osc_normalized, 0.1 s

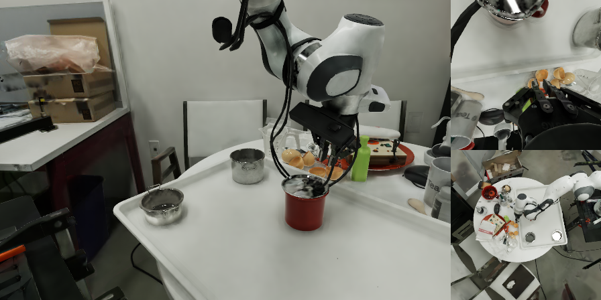R 785 -13 76, 22 26 -94, 6 96 28, 19. Camera 158 -363 403, 59 70 -39, 75 -66 -6

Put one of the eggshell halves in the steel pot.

[-0.001, 0.004, 0.000, 0.000, 0.000, 0.000, 0.57]
